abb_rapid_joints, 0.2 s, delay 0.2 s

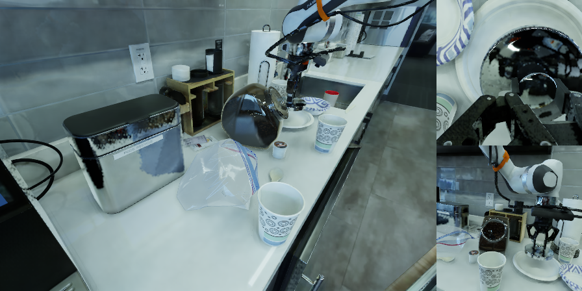R joints 2 33 -12 -88 7 121 -45, 695 -93 104, 0 -1 -100, -55 84 0, 43. Camera 82 568 413, 74 -39 -54, -46 -89 1
MoveAbsJ [2.3,33.3,-12.3,-87.9,7.5,120.6,-45.3], vmax, fine, tool0;
g_MoveTo 42.8;

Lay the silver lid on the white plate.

MoveAbsJ [2.1,37.1,-11.6,-88.8,8.2,125.3,-45.5], vmax, fine, tool0;
g_MoveTo 2.8;
